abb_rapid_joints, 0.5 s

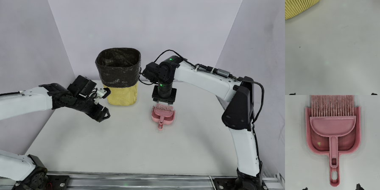R joints 50 122 122 -82 18 64, 322 -100 186, 32 -11 -94, -26 -96 2, 46. L joints -36 75 54 -36 1 0, 271 199 158, 45 -34 -83, -59 -81 0, 79. Camera -172 11 655, 76 -1 -65, 1 -100 2
T_ROB_R: MoveAbsJ [49.7,121.7,121.9,-82.4,18.5,63.8], vmax, fine, tool0;
T_ROB_R: g_MoveTo 46.1;
T_ROB_L: MoveAbsJ [-36.1,74.6,54.3,-35.6,0.6,-0.2], vmax, fine, tool0;
T_ROB_L: g_MoveTo 79.1;

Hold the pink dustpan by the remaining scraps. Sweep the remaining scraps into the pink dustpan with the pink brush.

T_ROB_R: MoveAbsJ [50.0,120.0,120.1,-82.2,18.3,63.7], vmax, fine, tool0;
T_ROB_R: g_MoveTo 46.4;
T_ROB_L: g_MoveTo 80.2;
